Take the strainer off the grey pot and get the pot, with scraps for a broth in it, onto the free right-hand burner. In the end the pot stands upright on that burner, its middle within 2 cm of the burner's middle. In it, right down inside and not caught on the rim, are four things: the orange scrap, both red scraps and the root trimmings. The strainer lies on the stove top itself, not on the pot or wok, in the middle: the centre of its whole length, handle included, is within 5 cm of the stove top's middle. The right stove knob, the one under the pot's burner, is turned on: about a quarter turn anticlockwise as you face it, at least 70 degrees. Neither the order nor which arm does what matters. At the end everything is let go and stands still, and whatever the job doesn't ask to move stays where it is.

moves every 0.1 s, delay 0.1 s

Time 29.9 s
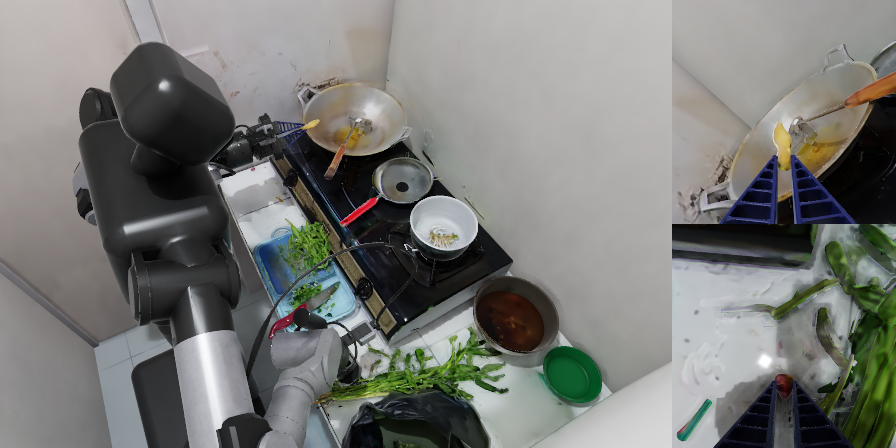C554 R514770338536590526558500418014e475671268 L484703475591497542535562430013e359714423

L555476475480513489500e545519547
L557478472479514493500e552515549
L559481470479515496500
L559483468480516499500
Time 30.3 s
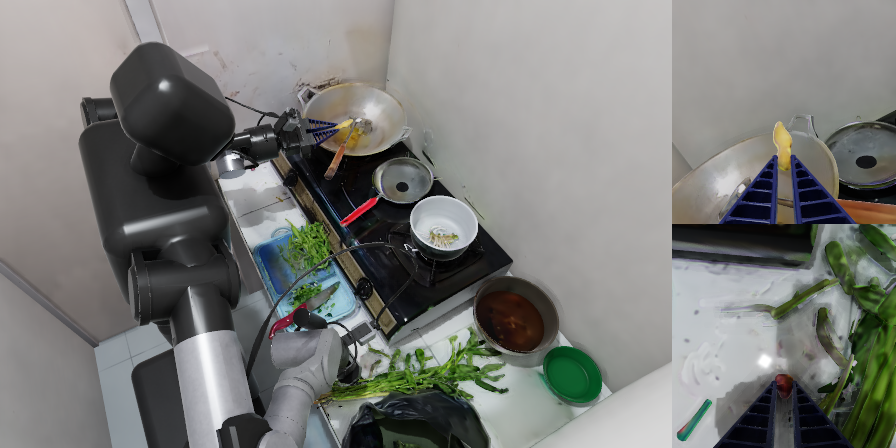C554 R514770338536590526558500418014e475671268 L507695465596495526526532409013e378721441

L559488467480516502500
L558491465481515506500
L558494464483515509500
L556498461485516513500
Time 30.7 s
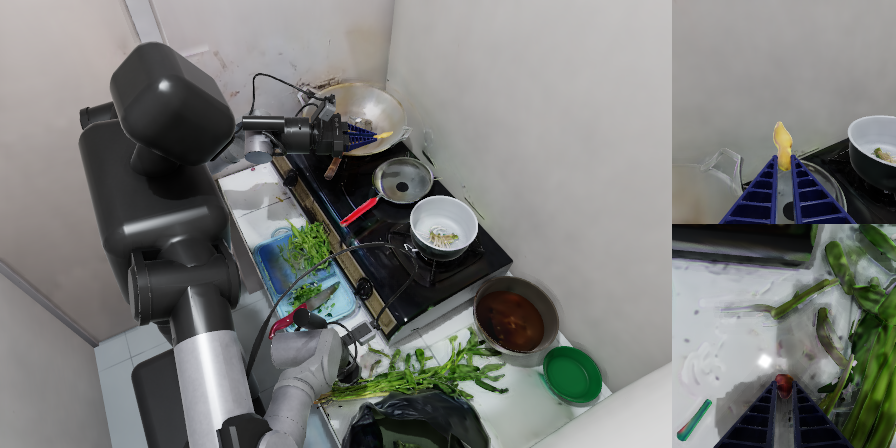C554 R514770338536590526558500418014e475671268 L531692451600505504504503400013e404719454

L553503461486515516500
L550508459489514518500
L547513457492514520500
L540523456498511523500
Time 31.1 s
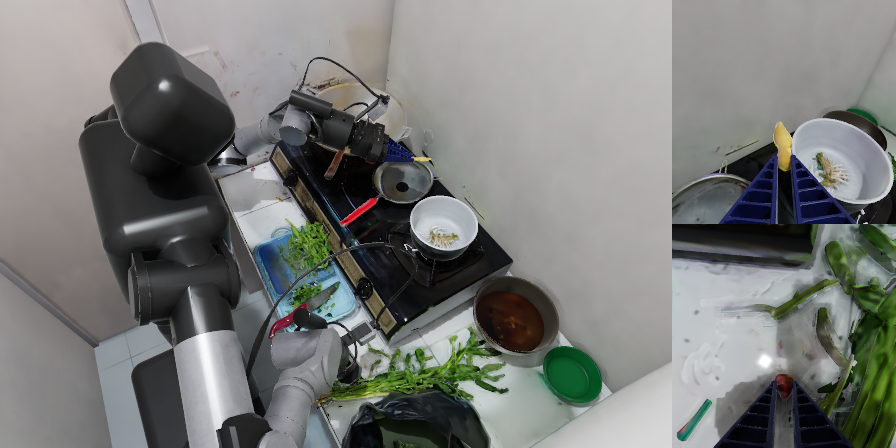C554 R514770338536590526558500418014e475671268 L552695434594527479484482403013e430706460

L535530456503509524500
L525538458509506523500e549452478
L518543465514503522500e542452471
L510543473516501519500
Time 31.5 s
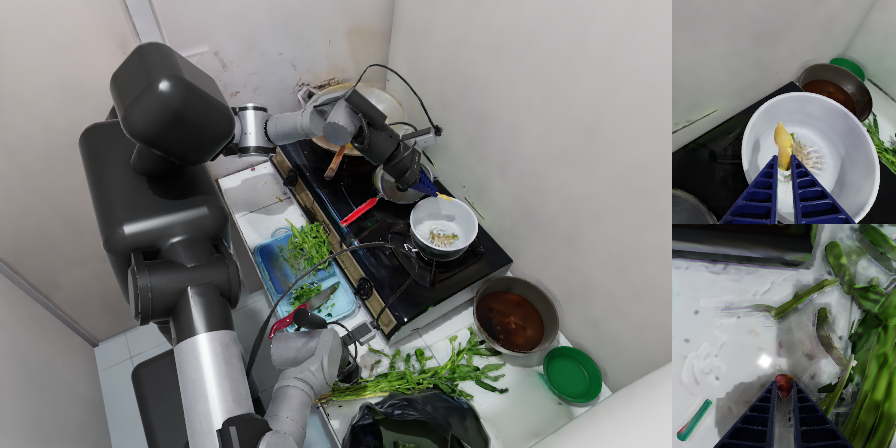C554 R514770338536590526558500418014e475671268 L564708417577558472480481404013e452688453

L505538479515500515500
L502531488513499510500
L501526491512499508500
L501514496507499504500e507484484
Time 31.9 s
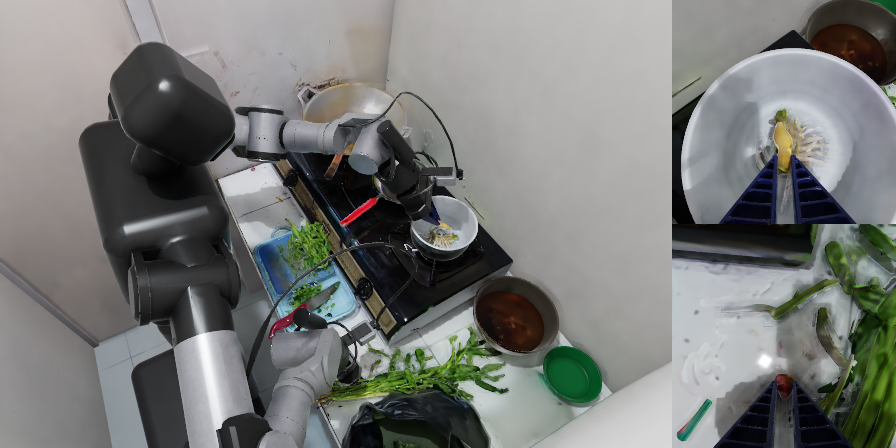C554 R514770338536590526558500418014e475671268 L566723409564576486482497402013e462677439

L501503498e503491497
L501499504
hold
hold
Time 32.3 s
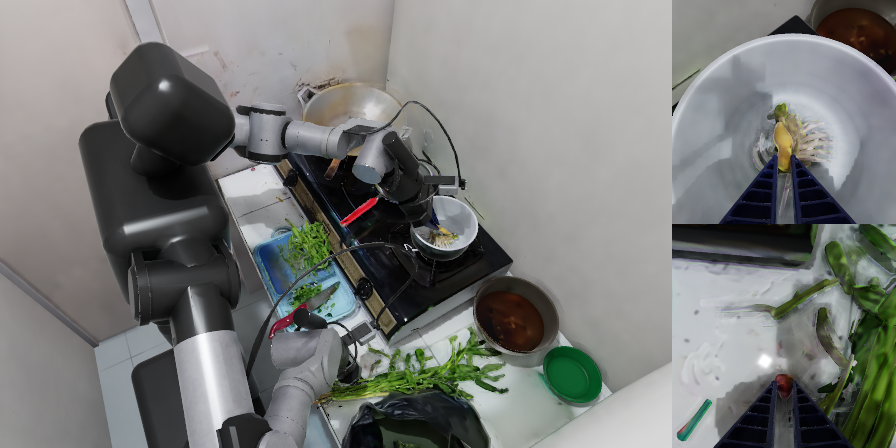C554 R514770338536590526558500418014e475671268 L567726408562578489482500402013e463674436

hold
hold
R507491507 L501499500500500500515
R513481514499500499500 L501499500500500500515
R523467526500501497500 L500485508497496498510
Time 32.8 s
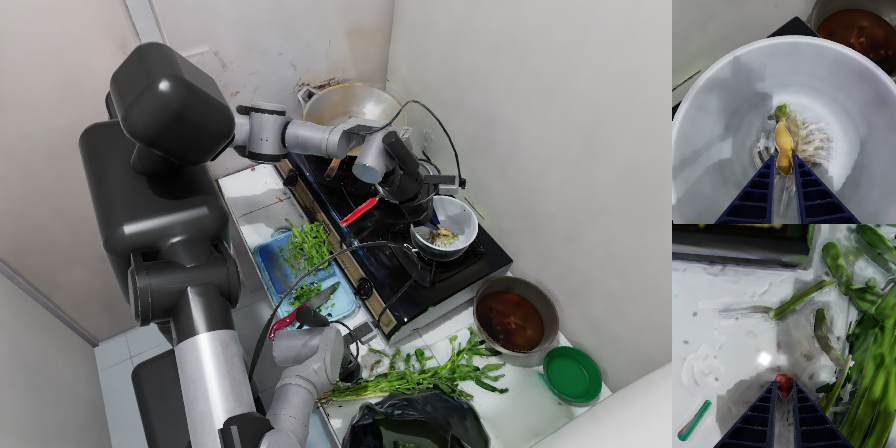C554 R515769338536590524557499418014e477672269 L567725409562578489483500402022e463674437

R526459533500502498500 L499471516494492496500
R529452538500503499500 L494459529494488490500e488503546
R530449539501503500500 L488455534495486486500e481508553
R530447539502502500500 L477464537499486483500
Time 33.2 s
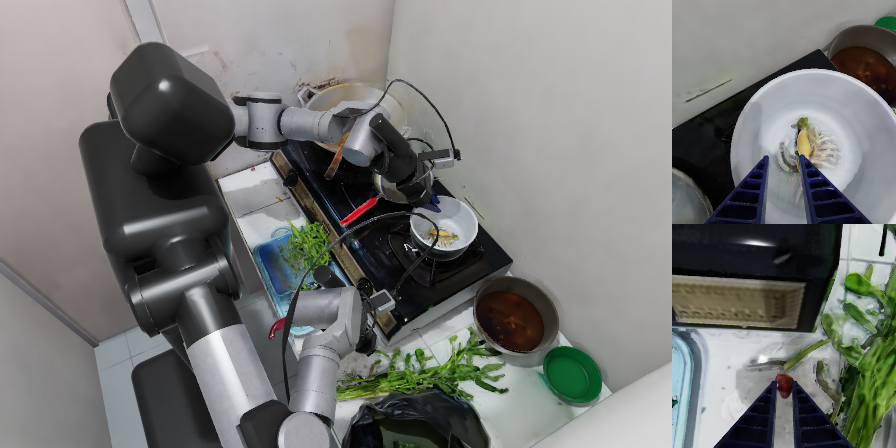C554 R524753350536591520553498415014e488674276 L565712418571570494498493400027e459675449

R531447537501502499500 L471470536500485481500
R530448538501501499500e534503539 L461482537503484481500
R529449538502501500500e534497541 L456486539504483482500
R530451539 L451494537505484485500
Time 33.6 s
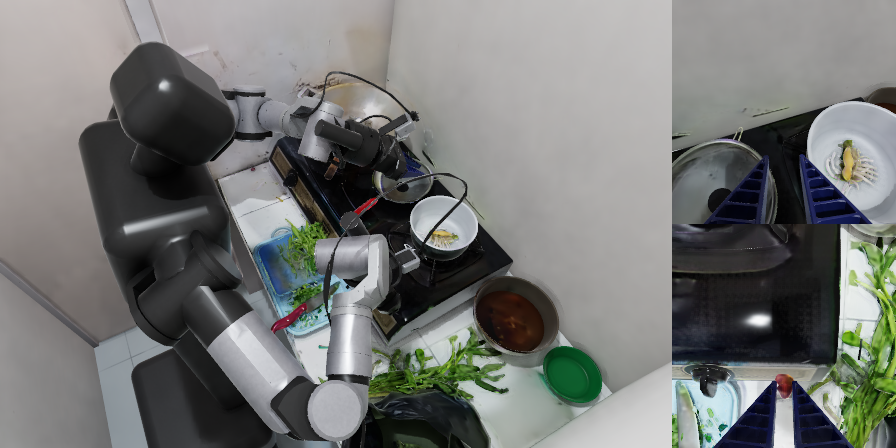C554 R535733364535592519551498414014e502674291 L553700435586548515521493402027e447685465

R531453540 L449496539505483487500
R532460544 L446502537504483490500
R534464546501499500500e523472548 L445504537504482492500e468527504
R536477548500499499500e518472549 L445506536503482495500e469527499
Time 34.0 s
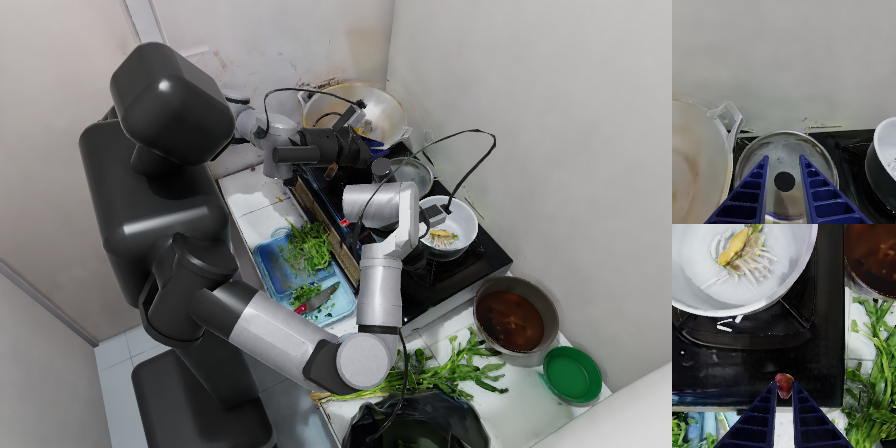C554 R547716380535592520551499414014e513670310 L531698452586529541545494411027e433694472

R540487549499500497500 L445508535502483497500
R535508549 L445509535501483497500
R534520547500501498500 L444511534500482498500e464529489
R526529537 L444514533499482500500e456542471
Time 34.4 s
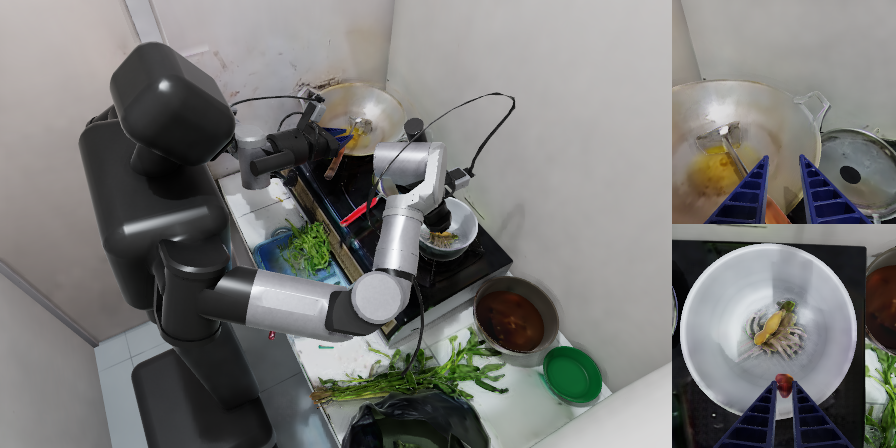C554 R562714400537591520552497415014e517665330 L508700467574522563566494425027e421703471

R520531530501500499500 L442519534496481501500
R513528521503499500500 L442523532495481502500
R508525516504499501500 L444524530494481502500e457523469
R505514508 L445530527492482503500e457518470
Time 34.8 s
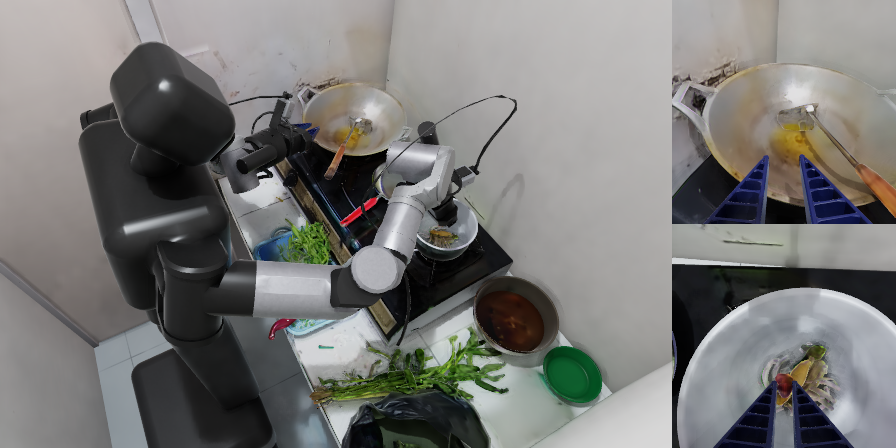C554 R569726412538590522552499415014e515668342 L485707480555526579583491445027e403716460

R501505503 L445535526490483503500
R500499502 L448541522488484503500
R500499502 L451545518487485504500e460505470
R500499502 L456550514486488505500e460505462
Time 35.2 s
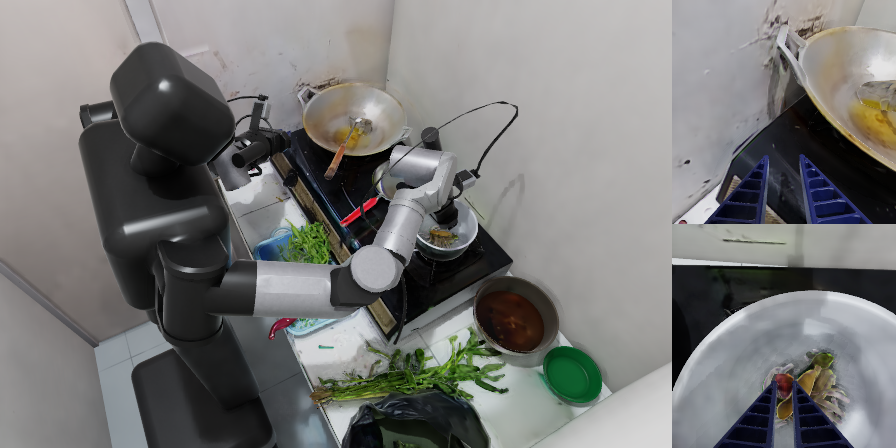C554 R570729413537590523552500415014e515669343 L464721489535540585594488468027e387720451

R500499502 L458556511484490505500
L461557510487490505500
L463557510489491505500e472495477
L464552510494491507500e482497477
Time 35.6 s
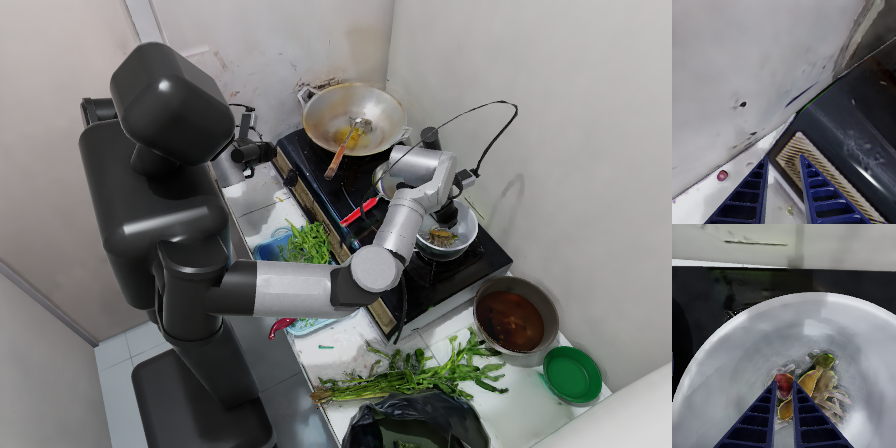C554 R570729413537590523553500415014e515669343 L449744493521558578598487483027e374720440

L463545511499489509500
L470536506499490509500
L474529503497491508500
L485515502498495505500
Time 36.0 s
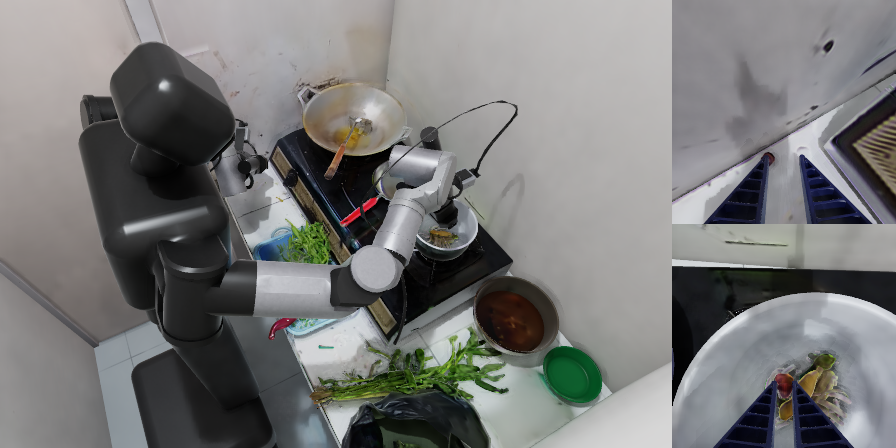C554 R570728413537590523553500415014e515669343 L436760496504563577600497497027e369720434

L495505501
hold
hold
hold
R500500500500500500515 L499507501
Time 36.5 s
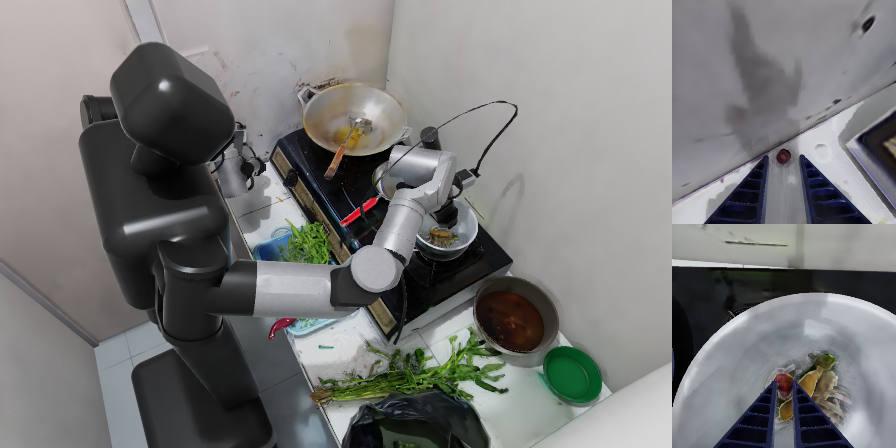C554 R570728413537590523553500415014e515669343 L433763496500564577600500500027e370720433

R500500500500500500515 L499513503
R494488494499500500511 L498515504
R487476488 L498513504
R477464483 L498511503
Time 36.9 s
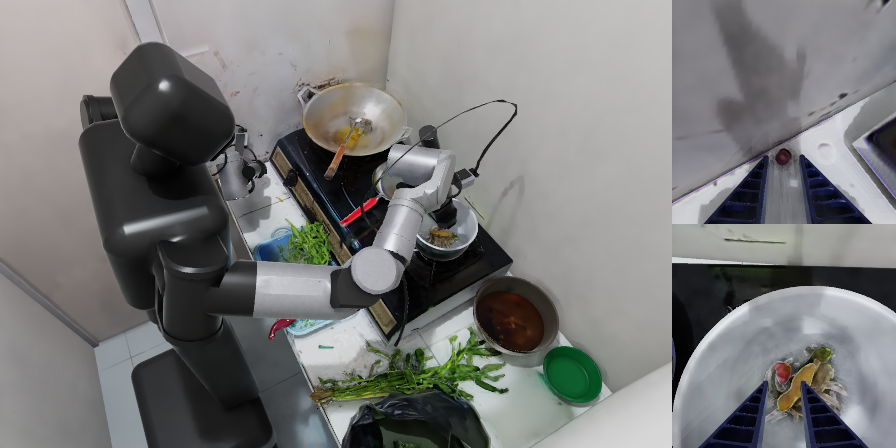C554 R568726411537590522552500415028e515668341 L433767497500564577600500500027e370720434

R469460480500500499500 L499509503e498498509
R460469476 L499506502e498498510
R453480474500500500500 L501504501
R451503472 L500503499500500500494
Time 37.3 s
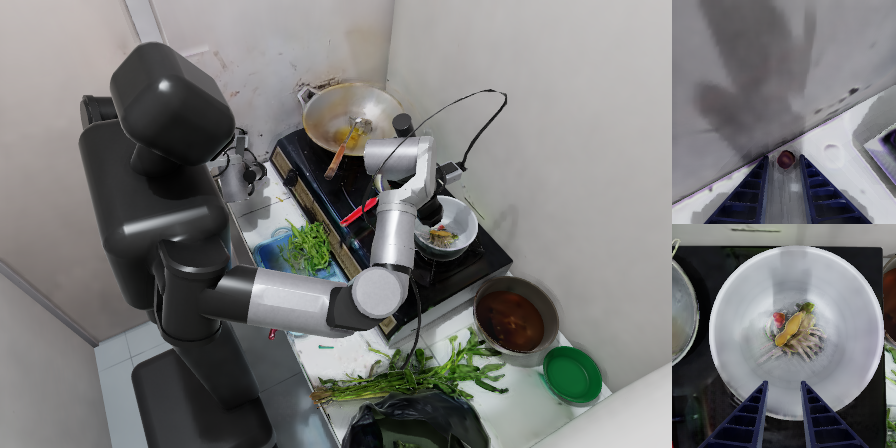C554 R554712402538590522551500414028e517665329 L433770498500564577600500500027e369719436

R453519473e496499464 L500502499500500500494
R454534473498499500500e494500466 L499502499500500500488
R458539473 L499502499499500500488
R461543475 L499502499499501500490
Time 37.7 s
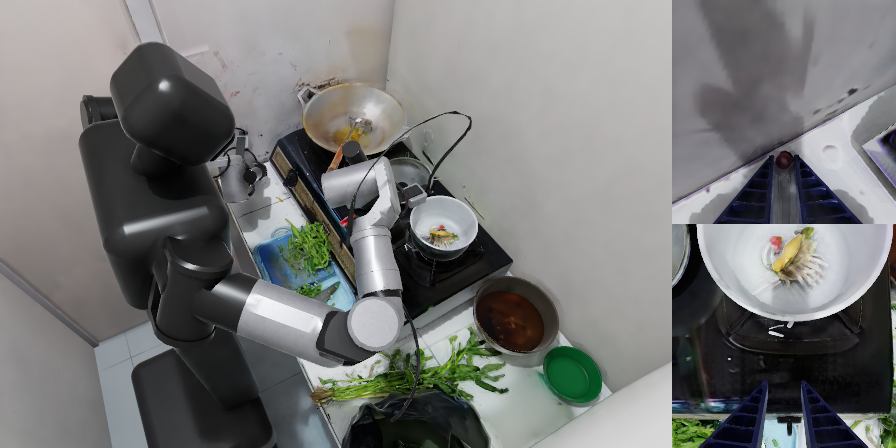C554 R536720391538590522550500413028e515666316 L433770498500564577600500501016e369719436

R463545475 L499502499500501500492
R465542477500499500500 L499502499500500501495
R467539479 L499502498499500501495e500499505
R471532484500500500500e491510486 L499502499499500500504e499499505
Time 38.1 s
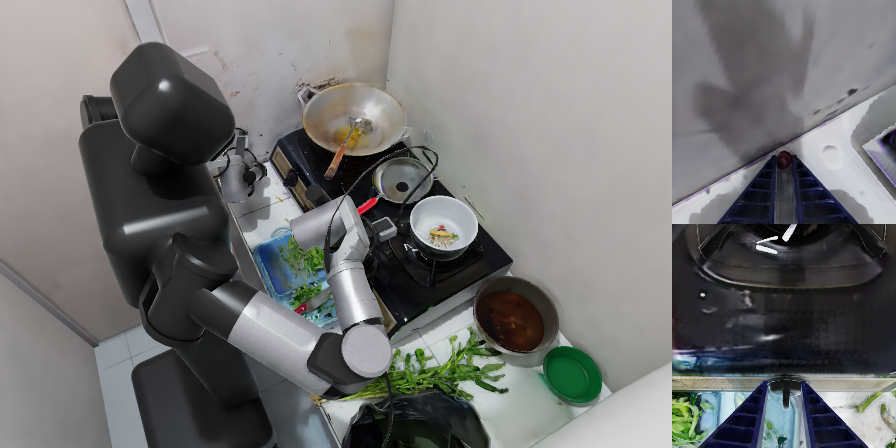C554 R523737382539589522550499413028e511673306 L433770498500564577600500500014e369719436

R474527486501500500500e492508489 L499502499
R486520492503499495500 L499502499
R496517497505500491500 L499502498
R498514500506500490500 L499502498
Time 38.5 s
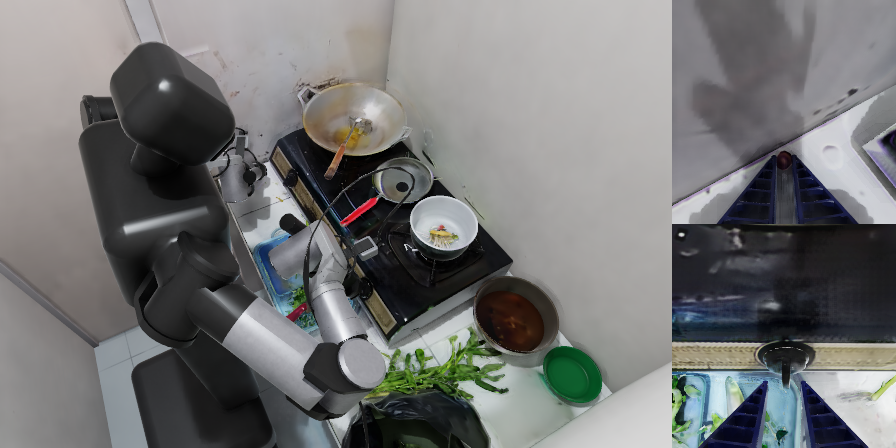C554 R517746378545585526550500413028e507678301 L433770498500564577600500500014e369719437

R497512499506499489500 L499502499
R497510499506499489500 L499502499
R495509498506500490500 L499502498
R496506498506500489500 L499502498
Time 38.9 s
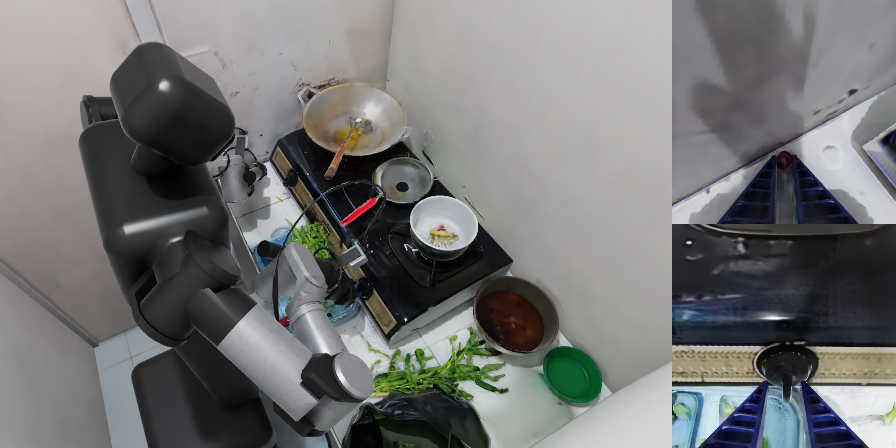C554 R518749379559573534550500413028e501685297 L433770498500564577600500500014e369719437

R496506498506499489500 L499502499
R497506498505500489500 L499502499
R497505497504500490500 L499502498
R497504497504500492500 L499502498
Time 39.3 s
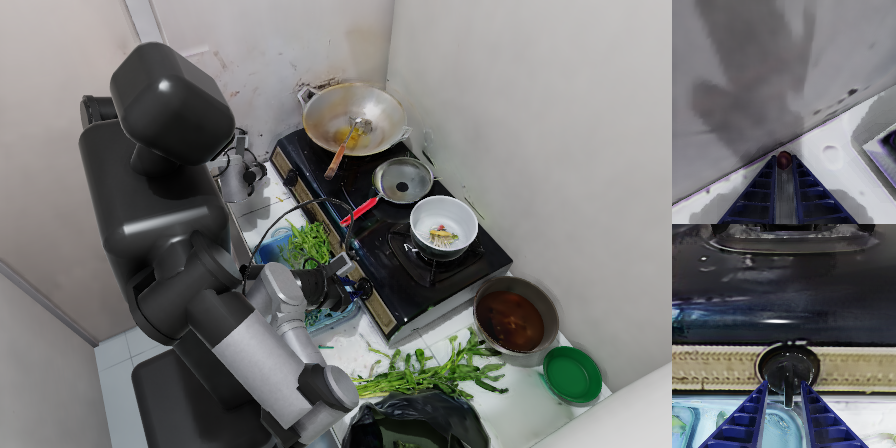C554 R518749379571557541550500413028e495691294 L433770498500564577600500500014e369719437

R498504498503500493500 L499502499
R500505499501500497500 L499502499
R501505499 L499502498
R502502500500500500494e497502498 L499502498
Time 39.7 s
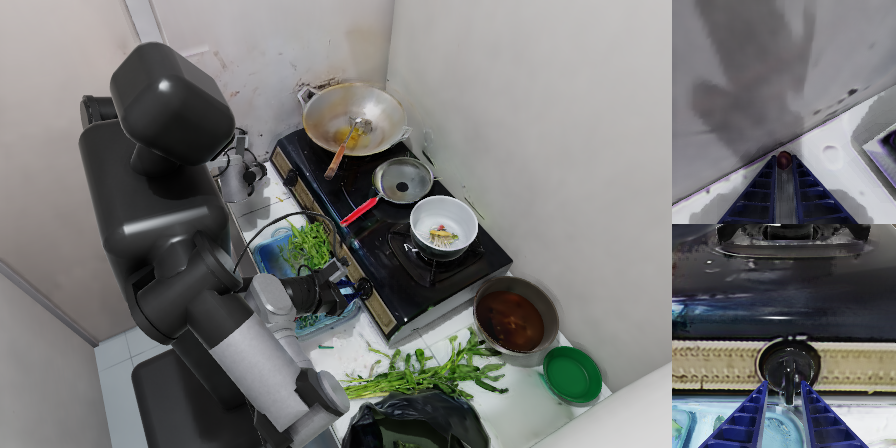C554 R517751379575550544550500414028e492694293 L433770498500564577600500500014e369719437

R502501500500500499494 L499502499
R501501499500500500488 L499502499
R500501499499500500488 L499502498
R500500499499500500489 L499502498
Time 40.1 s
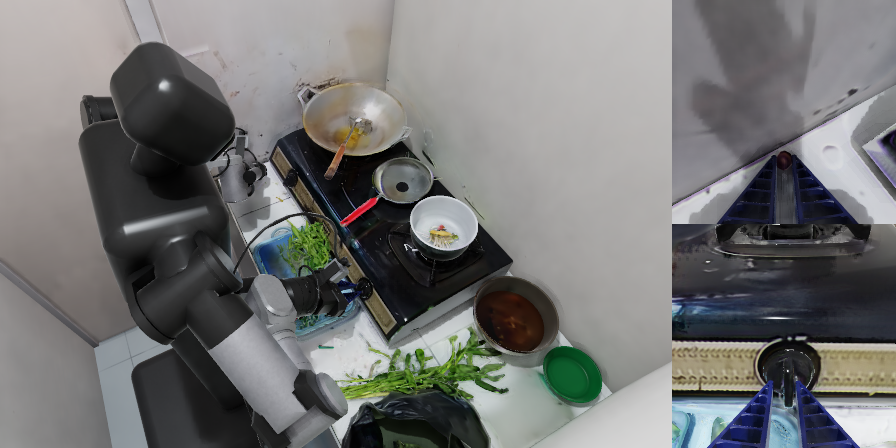C554 R518751379575550544550500414017e491695292 L433770498500564577600500500014e369719437

R500500501500500500492 L499502499
R500500501500500500493 L499502499
R499500502500500500495 L499502498
R499500502501500500495 L499502498
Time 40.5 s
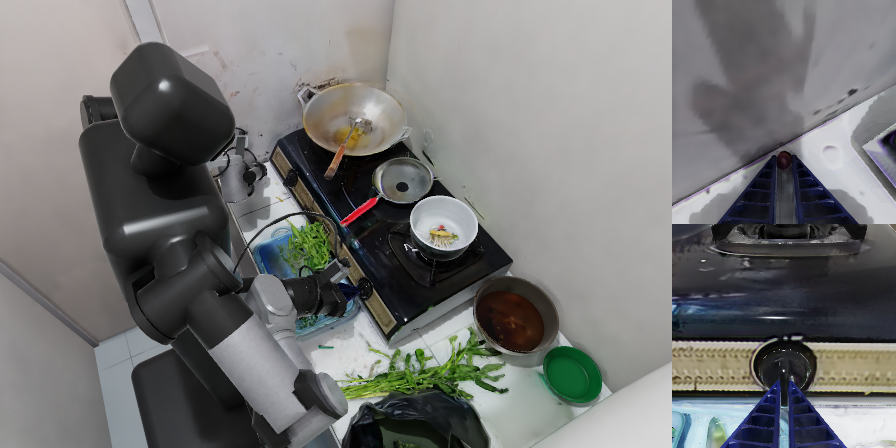C554 R518751378575550543550500413008e491695292 L433770498500564577600500500014e369719437

R499500502501499500495 L499502499
R499500502500499500504 L499502499
R499500502 L499502498
R499500502 L499502498
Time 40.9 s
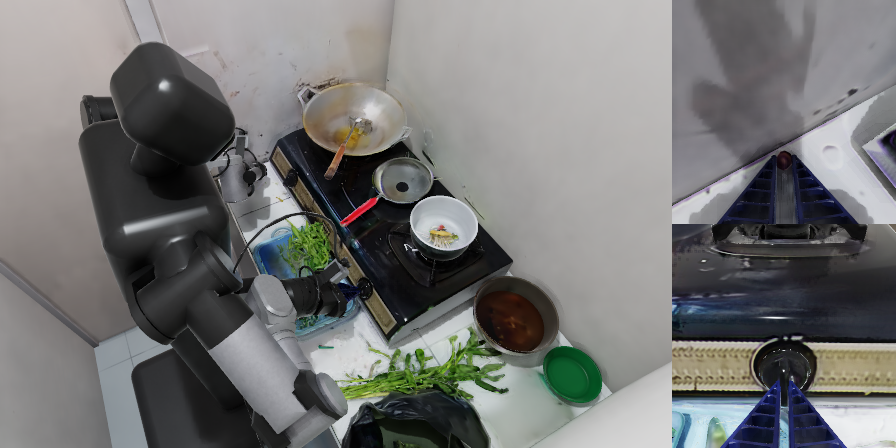C554 R518751378575550543550500413008e491695292 L433770498500564577600500500014e369719437

R499500502 L499502499
R499500502 L499502499
R499500502 L499502498
R499500502 L499502498
R499500502 L499502499
R499500502 L499502499
R499500502 L499502498
R499500502 L499502498
R499500502 L499502498
R499500502 L499502499
R499500502 L499502499
R499500502 L504490494500503499500
R499500502 L509478490501507498500
R499500502 L520460493503506494500
R499500502 L526450496504502492500
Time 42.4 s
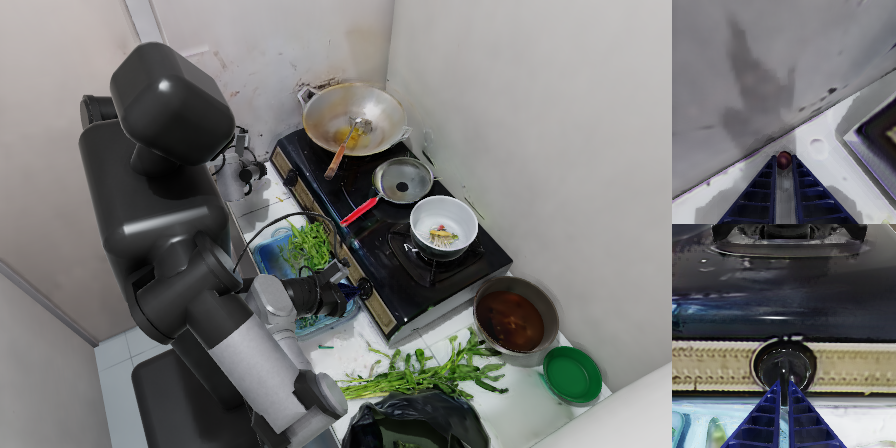C554 R518751378575550543550499413008e491695292 L435765496505563577600498495014e368719437

R499500502 L534442498507501488500e521510494
R499500502 L536441499508501486500e525510491
R499500502 L536443498508502485500
R499500502 L538443498509504485500
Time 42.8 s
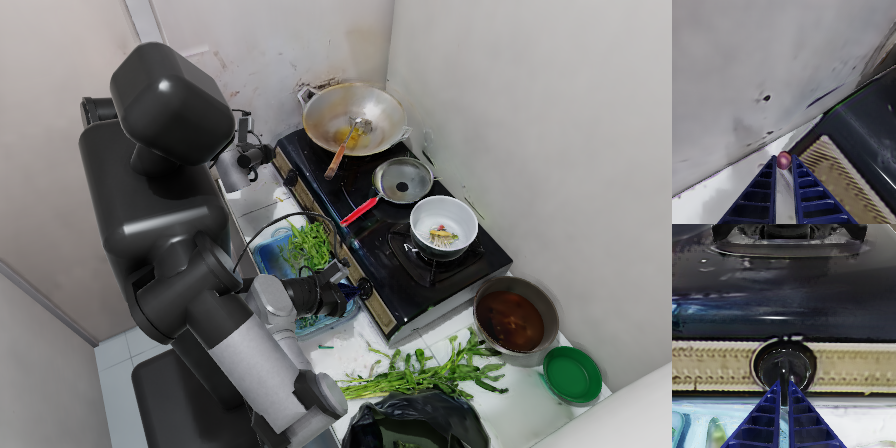C554 R518751378575550543550499413008e491695292 L448743495516554583598483492014e376722436

R499500502 L541446494509507485500
R499500502 L543448491509509485500
R499500502 L547453485507513488500
R499500502 L549457481506515490500
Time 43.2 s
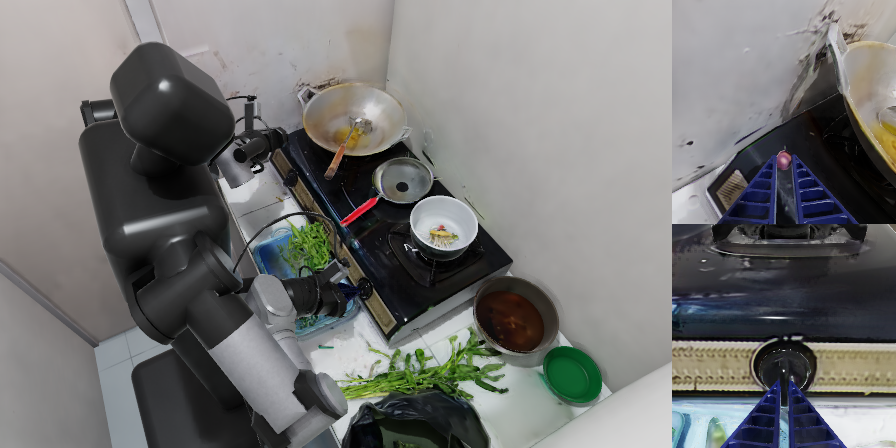C554 R518751378575550543550499413008e491695292 L465722492534539586592467479014e385723439

R499500502 L552463476504517492500
R499500502 L553469472503519495500
R499500502 L554474469502519497500
R499500502 L553479467501519499500
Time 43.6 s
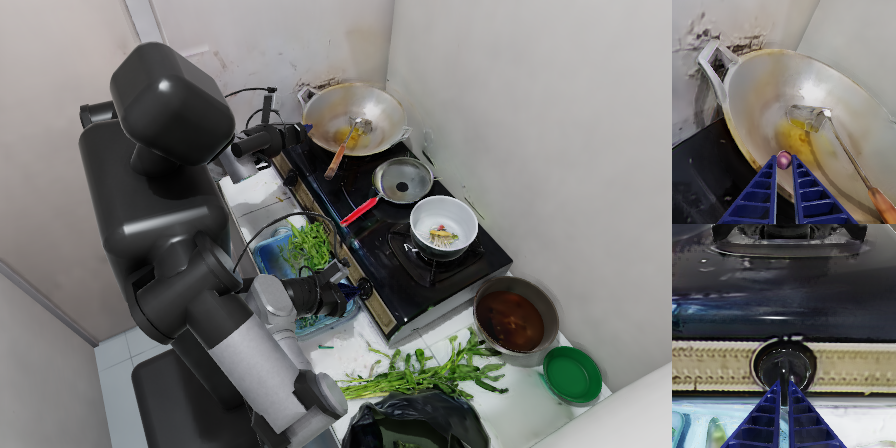C554 R518751378575550543550499413008e491695292 L486709482558532575580461455014e396723443

R499500502 L554484464501519500500
R499500502 L553486464501519501500
R499500502 L552491463500519502500e536487518
R499500502 L551492463500518502500e536484520
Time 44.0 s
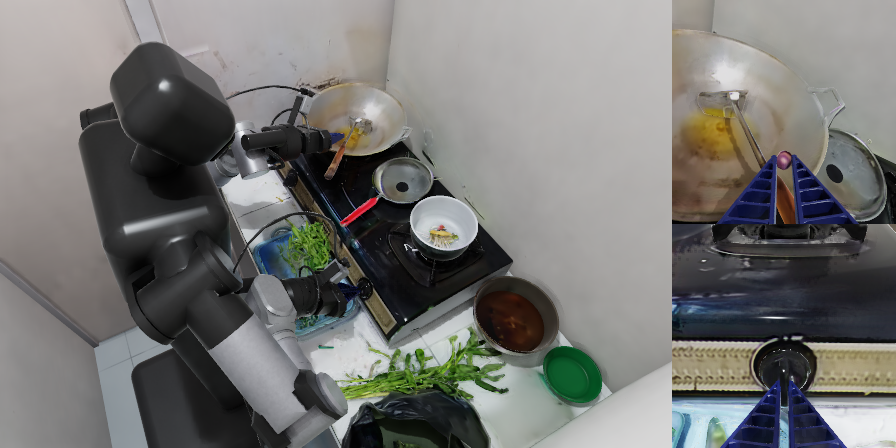C554 R518751378575550543550499413008e491695292 L509704467576533556565462434014e411721446

R499500502 L551494462501519503500
R499500502 L551496460501519503500
R499500502 L550498462500518504500
R499500502 L549501460500518505500e536475513
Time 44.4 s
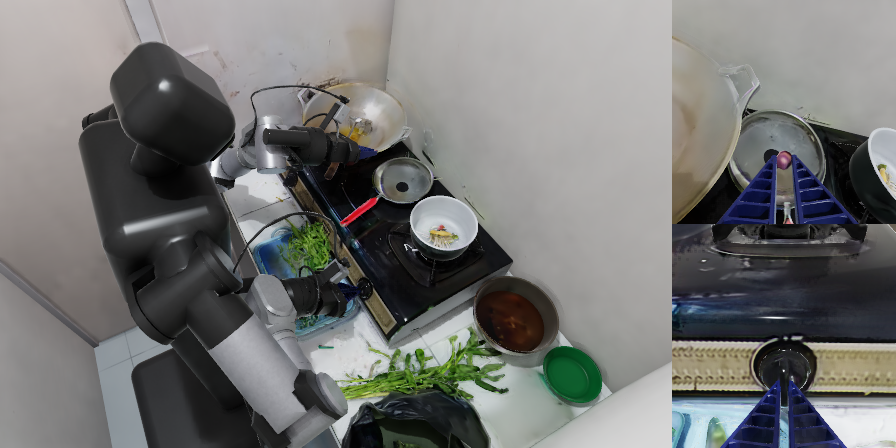C554 R518751378575550543550499413008e491695292 L530703450587538533546465418014e425715451

R499500502 L548502461501518505500e536471514
R499500502 L548505460503518506500
R499500502 L546509458504519507500
R499500502 L545512456505520508500
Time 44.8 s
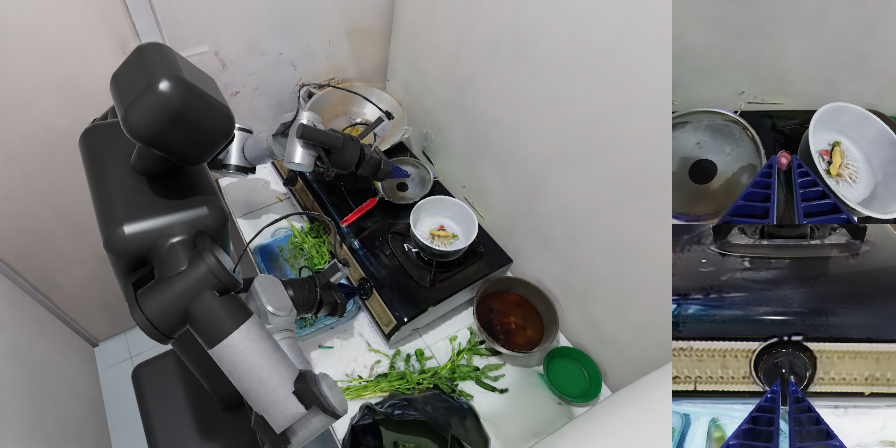C554 R518751378575550543550499413008e491695292 L550706432589546508525469408014e439704453

R499500502 L539516459508519510500e538458496
R499500502 L534519461510519511500e537453491
R499500502 L527522469513519511500
R499500502 L520524473512518511500
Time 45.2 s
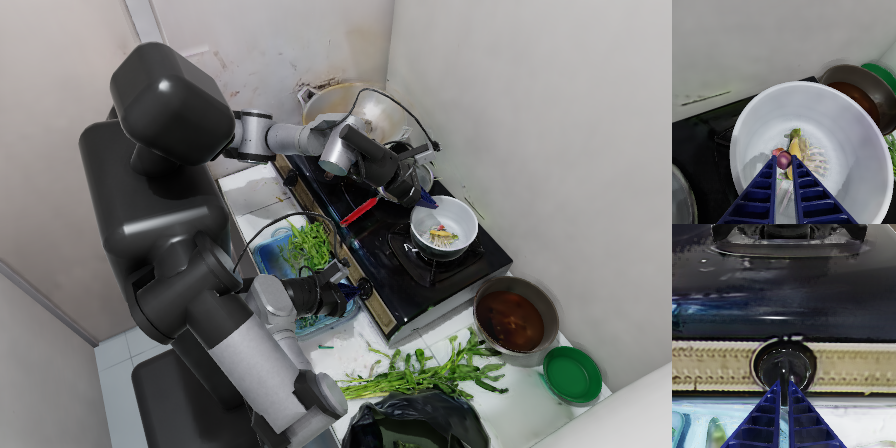C554 R518751378575550543550499413008e491695292 L565714414580559489499482402014e453689449

R499500502 L512522480511515510500
R499500502 L508519485511513508500
R499500502 L504516490509511506500e512475481
R499500502 L502513493507509504500e508479484
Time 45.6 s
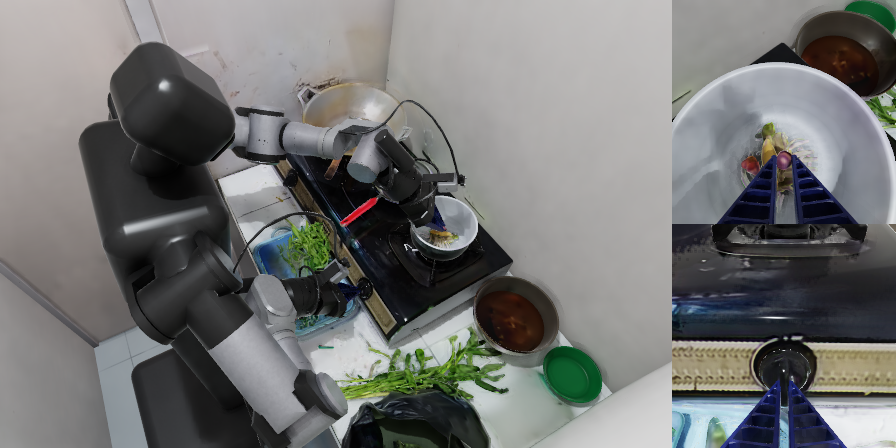C554 R518751378575550543550499413008e491695292 L569723404567572481478496403014e462677439

R499500502 L502506501505504501500
R499500502
R499500502 L502498500
R499500502 L502499501
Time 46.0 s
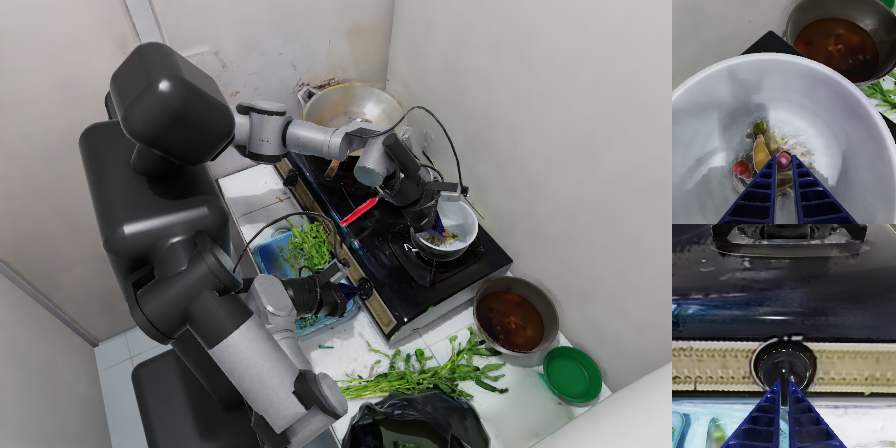C554 R518751378575550543550499413008e491695292 L569726403564574482473500404014e463673436

R499500502 L501498500
R499500502
R499500502
R499500502
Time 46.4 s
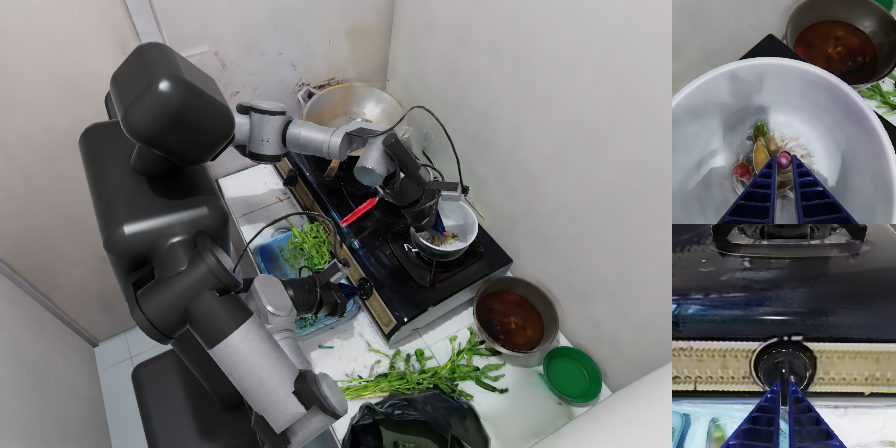C554 R518751378575550543550499413008e491695292 L570725403565574481472500404014e464673436

R499500502
R499500502
R499500502
R499500502
R499500502
R499500502494495497490 L500500500500500500515
R499500502487491493492 L500500500500500500515
R499500502482488490492 L492488502500500500510
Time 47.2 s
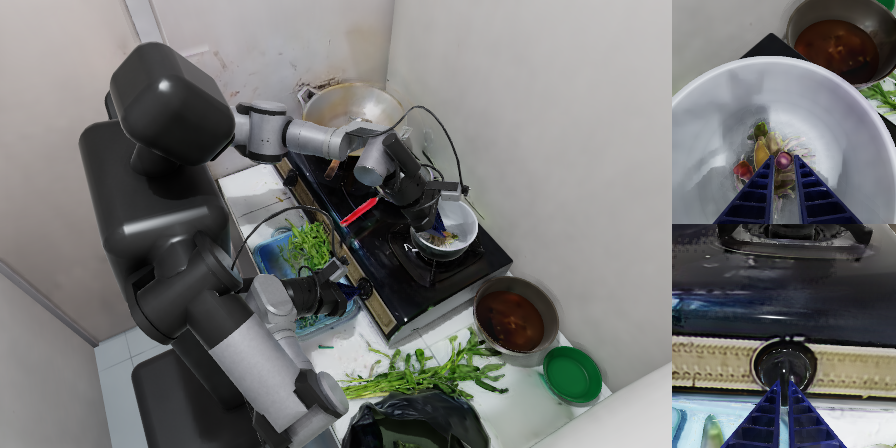C554 R518751378575550543554492416008e492695293 L570725403565574482473500404023e463673437

R499500502479486489492 L485476505
R499500502478485488492 L478463505e495490535
R499500502479485488492 L474456504e494484535
R499501502479485488492e501504506 L475456504
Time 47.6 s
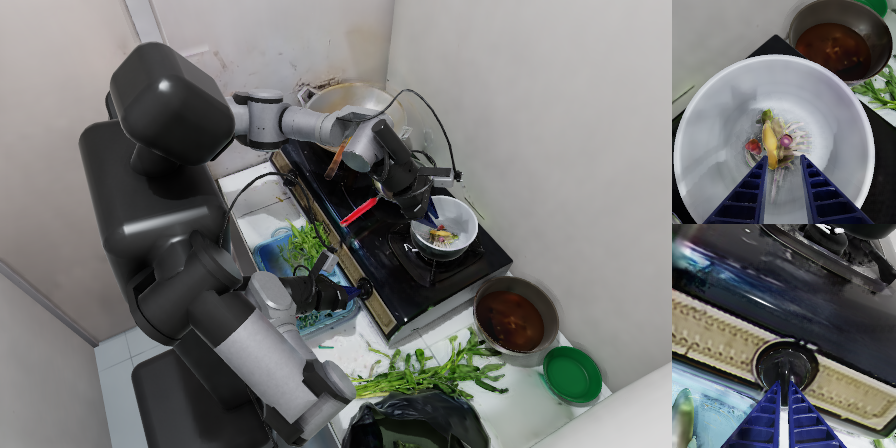C554 R518751378575550543564458436008e495695297 L563715406564575482474499403028e462671446

R499501501478485488492e499505505 L478458501
R499501501478486488492 L482465502
R499501501478486488492 L486470501
R499501501478485488492 L492484499
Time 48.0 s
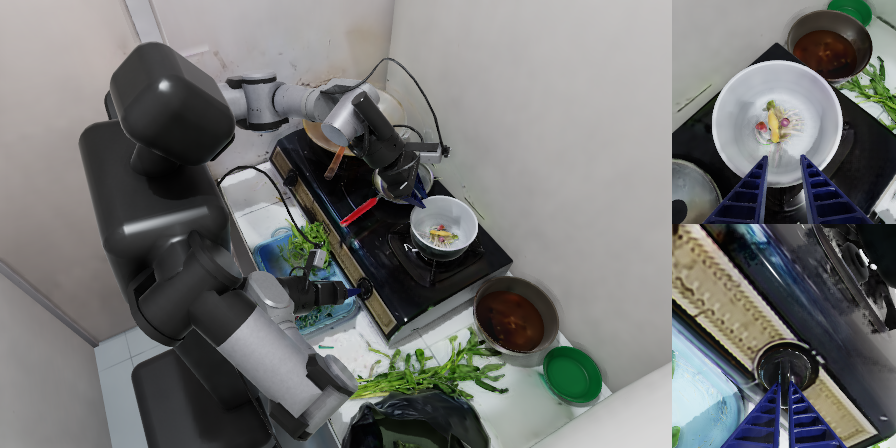C554 R518751378575550543564430468008e496695300 L554700408564574482473500404028e459666455

R499501501478485488492e500502503 L498493498
R499501501480486489492e497504500
R499501501482488490492
R499501501485490491492
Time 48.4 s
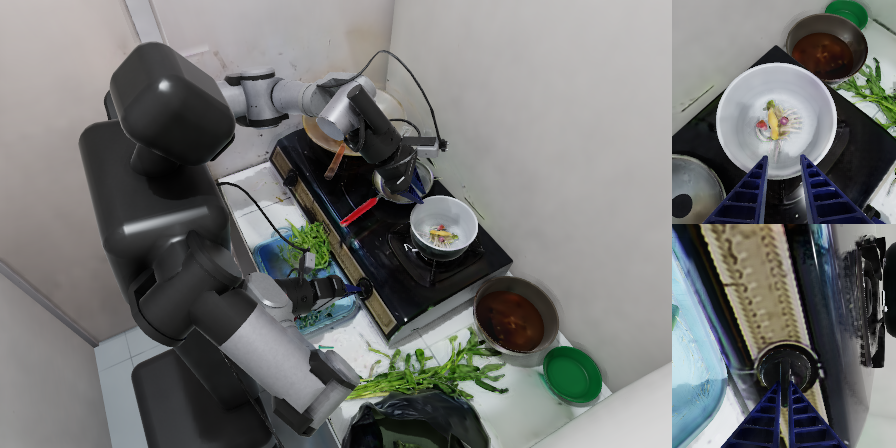C554 R518750379575550543553416505008e497696301 L553697408565574482473500404028e459665456

R499501501487492493492
R499501501493495496492e496502497
Re495503495
hold
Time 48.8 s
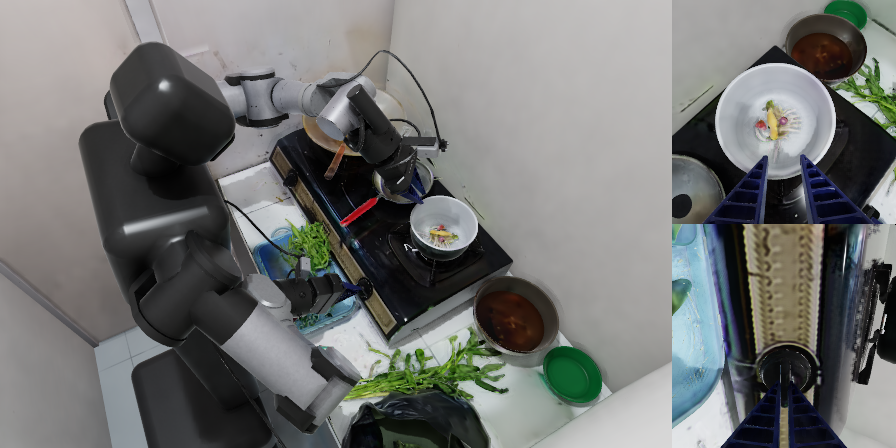C554 R518750379576549543544413522008e497696302 L553697408565574482473500404028e459664456

hold
hold
R499501500500500501521
R499501500500500501521
R500500499500500500516
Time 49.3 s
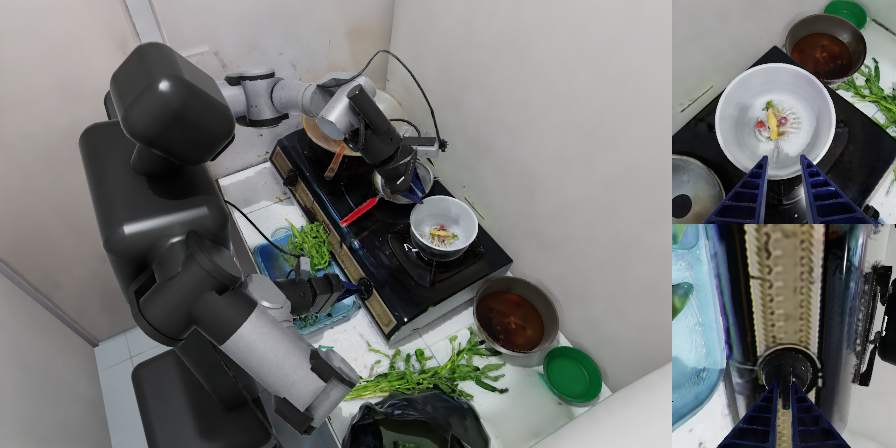C554 R517751379575550544545413522018e497696302 L553697408565574482473500404028e459664456

hold
hold
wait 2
R496492489
R492484480
